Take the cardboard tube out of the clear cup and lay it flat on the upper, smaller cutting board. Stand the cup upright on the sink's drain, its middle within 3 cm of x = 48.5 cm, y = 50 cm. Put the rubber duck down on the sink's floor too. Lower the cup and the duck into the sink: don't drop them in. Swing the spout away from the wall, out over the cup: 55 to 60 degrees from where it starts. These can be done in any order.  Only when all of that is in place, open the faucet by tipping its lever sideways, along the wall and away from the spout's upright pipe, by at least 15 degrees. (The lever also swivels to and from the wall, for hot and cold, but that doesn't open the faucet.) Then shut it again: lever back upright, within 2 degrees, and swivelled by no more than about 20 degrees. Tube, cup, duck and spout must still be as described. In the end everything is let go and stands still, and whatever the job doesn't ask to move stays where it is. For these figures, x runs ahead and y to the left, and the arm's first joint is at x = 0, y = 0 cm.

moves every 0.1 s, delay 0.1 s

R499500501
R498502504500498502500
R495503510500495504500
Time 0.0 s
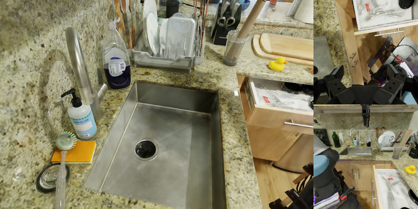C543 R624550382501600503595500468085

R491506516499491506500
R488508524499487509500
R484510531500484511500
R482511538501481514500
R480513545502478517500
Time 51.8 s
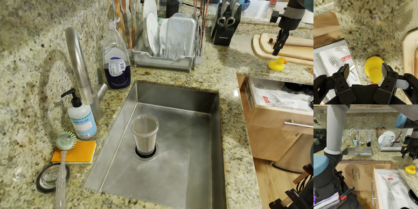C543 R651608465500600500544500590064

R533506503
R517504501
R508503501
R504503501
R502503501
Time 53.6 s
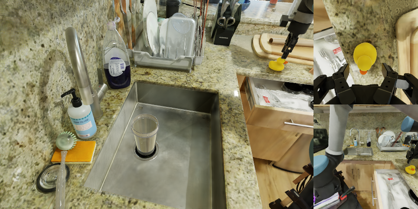C543 R659613466500600500544500590064

R500512498
R501511498
R501510499
R501509499
R500508499
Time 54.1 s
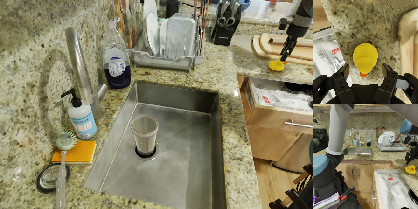C543 R659616466500600500544500590064

R500508499
R500507498
R500507498
R500506498
R500506499
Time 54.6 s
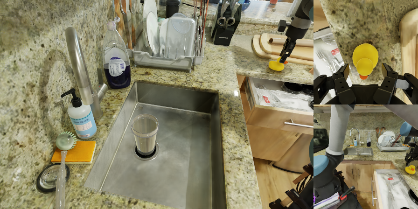C543 R659617466500600500544500590064

R500505499
R501505499
R501505499
R501505499
R500505498
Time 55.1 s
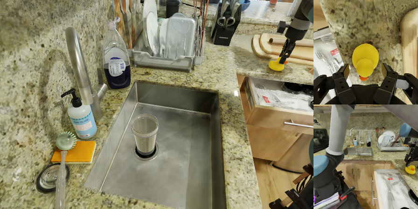C543 R660619466500600500544500590064

R500506498
R500506498
R500505499
R500504499
R500503499
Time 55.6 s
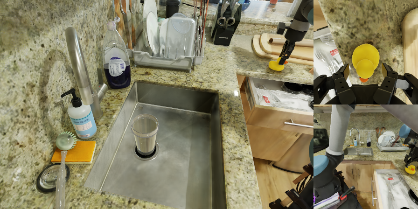C543 R660620466500600500544500590064

R500502499
hold
hold
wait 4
R500500500500500500460
R500499500500500500460
